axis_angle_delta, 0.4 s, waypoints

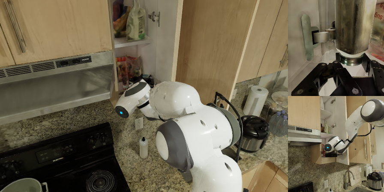R 752 -174 765, 72 -70 1, 70 72 0, 45. Camera -134 267 1282, 75 -36 -55, -44 -90 0

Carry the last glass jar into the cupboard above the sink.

position: -0.8 1.1 2.6; rotation: -0.10 0.04 0.99 1.4; gripper: 0.4
